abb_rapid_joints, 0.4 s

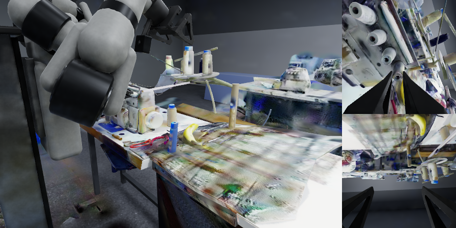R joints 38 70 117 -141 21 -68 -85, 275 -252 416, 78 2 -62, 0 100 4, 89. L joints -92 34 -123 -130 -106 -75 -88, 342 160 194, 94 11 -33, 34 -48 81, 19. Camera -171 -732 388, 63 73 -28, 76 -65 0
T_ROB_R: MoveAbsJ [37.7,70.2,116.8,-141.5,20.8,-68.2,-84.6], vmax, fine, tool0;
T_ROB_R: g_MoveTo 88.9;
T_ROB_L: MoveAbsJ [-91.6,34.2,-122.6,-130.1,-106.0,-74.6,-87.7], vmax, fine, tool0;
T_ROB_L: g_MoveTo 18.7;

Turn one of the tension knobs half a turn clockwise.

T_ROB_L: MoveAbsJ [-92.2,33.2,-122.7,-129.6,-104.5,-75.3,-88.4], vmax, fine, tool0;
T_ROB_L: g_MoveTo 12.2;
